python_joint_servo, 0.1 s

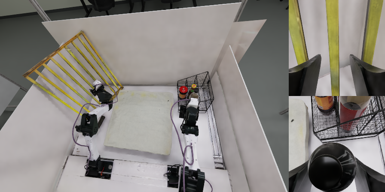R joints -7 74 53 -7 -1 0, 387 -344 193, 85 -9 -52, -11 -99 0, 65. L joints -5 131 92 72 -62 29, 562 413 251, 47 85 24, 87 -49 1, 53. Camera -12 -196 1064, 51 17 -84, 9 -99 -14
right.servo_j([-0.125, 1.289, 0.920, -0.126, -0.021, 0.002])
right.gripper.move(0.065)
left.servo_j([-0.087, 2.286, 1.601, 1.258, -1.087, 0.500])
left.gripper.move(0.053)

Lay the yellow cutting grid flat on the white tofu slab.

right.gripper.move(0.024)
left.servo_j([-0.087, 2.286, 1.601, 1.258, -1.088, 0.500])
left.gripper.move(0.048)
